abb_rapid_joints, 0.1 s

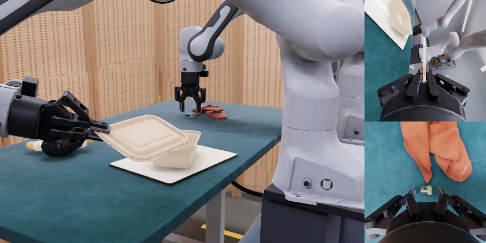R joints -8 36 9 -109 -9 144 47, 627 -234 35, 0 1 -100, -100 -9 0, 62. L joints 40 54 9 -71 -2 50 66, 298 575 160, -68 -69 -25, -35 1 94, 8. Camera -232 1062 340, 56 -80 -22, -82 -57 0
T_ROB_R: MoveAbsJ [-8.2,35.6,9.5,-109.2,-9.1,143.8,47.4], vmax, fine, tool0;
T_ROB_R: g_MoveTo 61.8;
T_ROB_L: MoveAbsJ [40.2,54.2,9.0,-71.3,-2.4,49.6,65.8], vmax, fine, tool0;
T_ROB_L: g_MoveTo 8.0;

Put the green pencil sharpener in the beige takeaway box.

T_ROB_R: MoveAbsJ [-7.9,36.2,9.2,-108.8,-9.4,144.2,47.7], vmax, fine, tool0;
T_ROB_R: g_MoveTo 61.9;
T_ROB_L: g_MoveTo 0.0;
